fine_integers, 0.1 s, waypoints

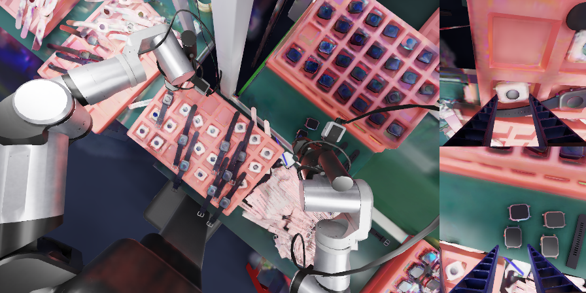R 547 -108 152, 49 13 -86, 26 -97 0, 46. L 446 370 53, -1 8 -100, -99 -12 0, 48. Camera 369 115 801, -3 -2 -100, 63 -78 -1
54742,-10788,15166,-29468,-3887,-7995,4586,44620,36952,5327,-23041,20480,928,4753

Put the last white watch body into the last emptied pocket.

54630,-12152,16288,-29470,-3882,-8005,6034,44686,36837,6950,-22948,20605,960,3442
